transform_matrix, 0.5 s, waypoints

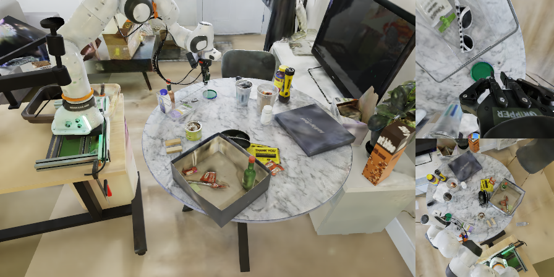R 625 277 73, -2 1 -100, 1 100 1, 24. Camera 307 -1080 907, 17 71 -68, 97 -24 -1
matrix: -1.000 0.008 -0.019 0.625 0.008 1.000 0.009 0.277 0.019 0.009 -1.000 0.073; gripper: 0.024

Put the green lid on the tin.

matrix: -1.000 0.007 -0.015 0.636 0.007 1.000 -0.013 0.276 0.015 -0.013 -1.000 0.044
